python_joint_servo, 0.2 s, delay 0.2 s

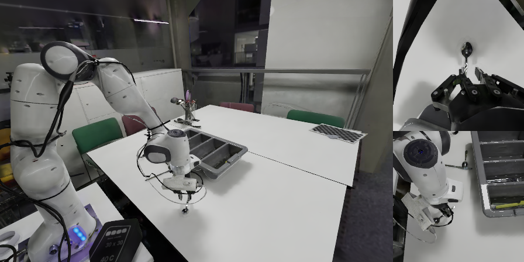R joints 3 20 -26 -144 31 160 -87, 402 -209 37, 1 1 -100, -60 80 0, 35. Camera 51 -684 650, 63 65 -42, 69 -72 -7
arm.servo_j([0.059, 0.345, -0.451, -2.517, 0.538, 2.796, -1.515])
arm.gripper.move(0.035)

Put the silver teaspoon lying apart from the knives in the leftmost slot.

arm.servo_j([0.021, 0.408, -0.405, -2.488, 0.585, 2.832, -1.557])
arm.gripper.move(0.036)
